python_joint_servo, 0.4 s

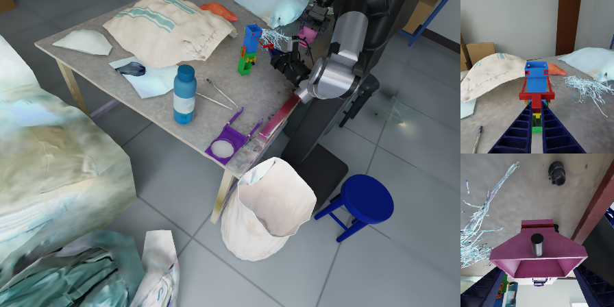R joints -23 -67 24 -102 -95 77 9, 282 -233 151, -10 44 -89, -97 -22 0, 92. L joints 30 64 -48 -125 -116 54 -46, 245 208 239, 95 -30 -1, -30 -95 0, 14. Camera -246 1158 868, 29 -51 -81, -72 -67 17
right.servo_j([-0.399, -1.167, 0.415, -1.772, -1.663, 1.347, 0.153])
right.gripper.move(0.092)
left.servo_j([0.523, 1.112, -0.832, -2.190, -2.026, 0.946, -0.809])
left.gripper.move(0.014)

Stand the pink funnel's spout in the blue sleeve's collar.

right.servo_j([-0.441, -1.142, 0.429, -1.914, -1.597, 1.301, 0.397])
right.gripper.move(0.051)
left.gripper.move(0.000)
